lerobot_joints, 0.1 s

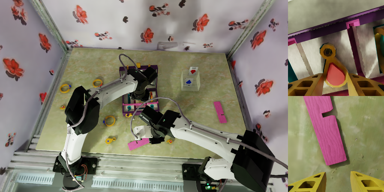R joints 57 88 56 -48 -5 -44, 147 -51 64, 2 20 -98, 98 20 6, 26. L joints -42 125 103 -60 -5 -31, 349 19 54, 16 -1 -99, -15 -99 -1, 28. Camera -21 -15 784, 47 2 -88, 6 -100 1
{"right_j1.pos": 57.1, "right_j2.pos": 87.8, "right_j3.pos": 56.1, "right_j4.pos": -47.6, "right_j5.pos": -5.2, "right_j6.pos": -44.3, "right_grip.pos": 26, "left_j1.pos": -42.4, "left_j2.pos": 124.8, "left_j3.pos": 102.9, "left_j4.pos": -60.3, "left_j5.pos": -5.2, "left_j6.pos": -31.5, "left_grip.pos": 28}

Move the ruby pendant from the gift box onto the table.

{"right_j1.pos": 62.3, "right_j2.pos": 80.4, "right_j3.pos": 56.7, "right_j4.pos": -49.0, "right_j5.pos": 9.2, "right_j6.pos": -11.2, "right_grip.pos": 26, "left_j1.pos": -42.5, "left_j2.pos": 124.3, "left_j3.pos": 110.2, "left_j4.pos": -68.1, "left_j5.pos": -5.2, "left_j6.pos": -31.6, "left_grip.pos": 23}
